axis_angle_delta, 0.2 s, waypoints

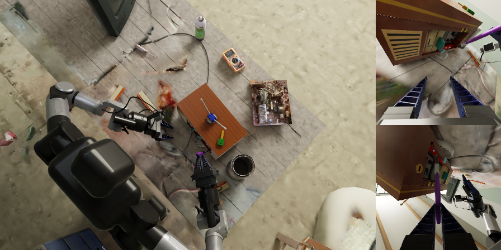R 353 -186 168, 60 77 -21, -78 51 -36, 13. L 346 1 61, 50 -72 -48, -60 -69 40, 61. Camera 210 -256 1451, 15 16 -97, 70 -71 -1

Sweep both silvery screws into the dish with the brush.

right position: 0.3 -0.2 0.3; rotation: 0.98 -0.11 -0.17 3.4; gripper: 0.0
left position: 0.0 0.0 0.0; rotation: 0.70 -0.19 0.69 0.1; gripper: 6.1
